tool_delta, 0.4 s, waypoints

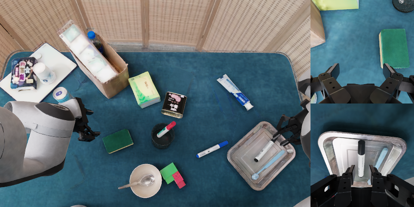R 512 797 158, -39 83 -39, 70 0 -71, 28. L -223 789 216, 43 88 19, 39 0 -92, 83. Camera 865, 2 93 36, 100 -2 0

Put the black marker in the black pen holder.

R522499534502497503499 L500500500500500500499
